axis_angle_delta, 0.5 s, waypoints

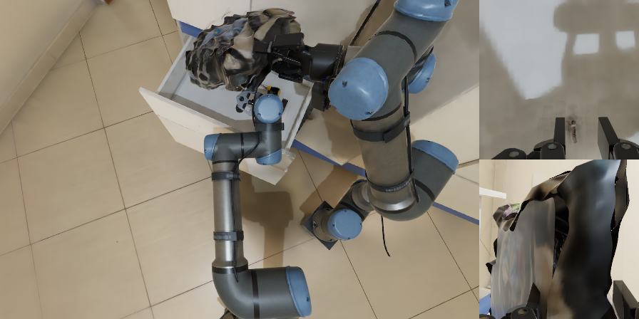R 515 -314 791, 87 42 -25, 19 18 97, 52. L 529 -386 407, 28 -34 -90, 31 -85 42, 25. Camera 293 -14 1269, 18 -19 -97, -71 -70 0

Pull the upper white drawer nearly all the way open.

right position: 0.0 0.0 0.0; gripper: 1.4
left position: 0.5 0.2 6.9; rotation: -0.97 0.03 0.25 25.7; gripper: 2.4
